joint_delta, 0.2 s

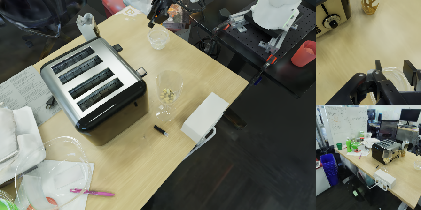R joints 30 30 -49 -136 134 171 72, 448 -275 153, 43 -34 -83, -58 -82 4, 39. Camera 831 204 632, -30 -34 -89, -75 66 1

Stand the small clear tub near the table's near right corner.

R655415370371580438346501
